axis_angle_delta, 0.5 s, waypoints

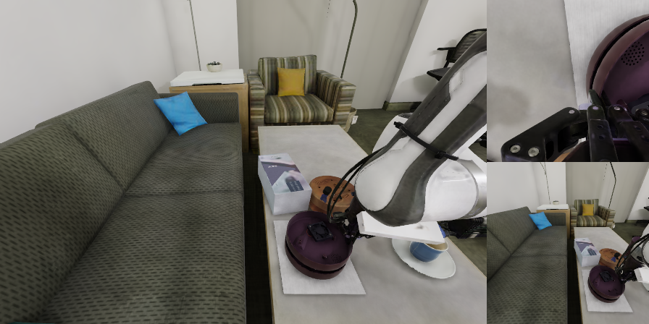R 529 152 77, 3 7 -100, 34 94 7, 4. Camera 264 472 547, 82 -13 -55, -17 -98 -3

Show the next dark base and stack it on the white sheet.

position: -0.1 -0.1 -1.1; rotation: -0.03 1.00 0.09 0.2; gripper: 0.0
